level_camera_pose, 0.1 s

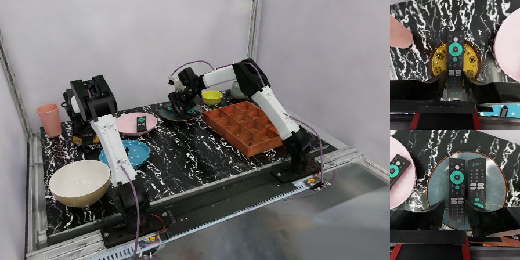R -75 666 1304, -51 70 51, 71 0 71, 54. L -458 667 1101, -16 69 70, 97 -1 22, 44. Camera 705, 0 51 86, 100 0 0
R481666576449570551571500571054 L386667525484569570597499522044

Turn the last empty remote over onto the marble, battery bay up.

R484660574450570551571500570054 L385665526484569570597499523028
